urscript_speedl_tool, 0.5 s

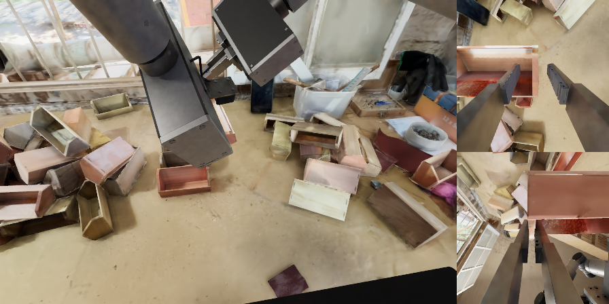R -62 180 374, -76 65 -7, 37 34 -87, 6. L -19 219 276, 25 86 45, 36 35 -87, 33. Base. Head -9 43. Camera 446, 0 68 73, 100 1 0

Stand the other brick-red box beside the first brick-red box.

speedl(in_tool([0.000, 0.000, 0.000, 0.00, 0.00, 0.00]), a=5) # right
rq_move(255) # right
speedl(in_tool([0.000, 0.002, 0.014, 0.00, -0.02, 0.01]), a=5) # left
rq_move(255) # left
set_base([0.000, 0.000, 0.000])
set_head([0.00, 0.00])
